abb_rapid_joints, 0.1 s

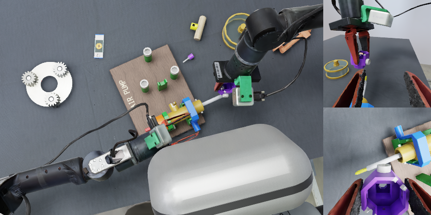R joints 34 140 -56 6 -77 -87, 326 -137 168, -23 24 -94, 19 96 20, 43. L joints 4 134 -43 131 11 -83, 251 -16 202, 17 -98 -1, -98 -17 -1, 42. Camera 166 75 1037, 17 -5 -98, -26 -96 0
T_ROB_R: MoveAbsJ [34.4,139.7,-55.5,6.4,-77.0,-86.9], vmax, fine, tool0;
T_ROB_R: g_MoveTo 42.6;
T_ROB_L: MoveAbsJ [4.4,133.6,-42.7,131.2,10.7,-83.4], vmax, fine, tool0;
T_ROB_L: g_MoveTo 41.6;

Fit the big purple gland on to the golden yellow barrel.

T_ROB_R: MoveAbsJ [35.3,142.0,-52.7,8.1,-76.6,-98.6], vmax, fine, tool0;
T_ROB_R: g_MoveTo 0.0;
T_ROB_L: g_MoveTo 42.1;
